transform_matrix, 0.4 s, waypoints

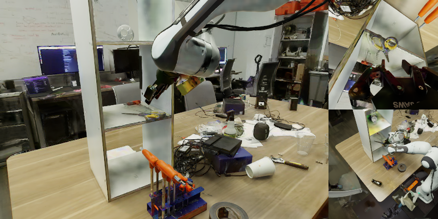R 730 18 406, 63 7 -78, -35 92 -19, 46. Camera 80 428 596, 78 -56 -29, -58 -81 -1
matrix: -0.698 -0.347 0.626 0.730 -0.390 0.918 0.074 0.018 -0.600 -0.192 -0.777 0.406; gripper: 0.046

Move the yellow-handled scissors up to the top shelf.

matrix: -0.676 -0.367 0.639 0.811 -0.399 0.911 0.102 0.023 -0.620 -0.186 -0.762 0.348; gripper: 0.047
